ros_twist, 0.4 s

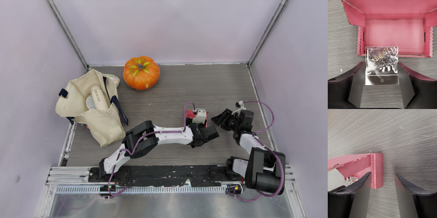R 278 -267 57, 77 34 -54, -9 -78 -62, 40. L 240 -131 44, 79 -2 -61, -9 -99 -8, 55. Camera -168 12 962, 50 1 -87, -1 -100 -2

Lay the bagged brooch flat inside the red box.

right_twist: {linear: {x: 0.000, y: 0.000, z: 0.000}, angular: {x: 0.00, y: 0.00, z: 0.00}}
right_gripper: {position: 0.040}
left_twist: {linear: {x: -0.001, y: -0.003, z: -0.001}, angular: {x: 0.00, y: 0.00, z: 0.00}}
left_gripper: {position: 0.049}
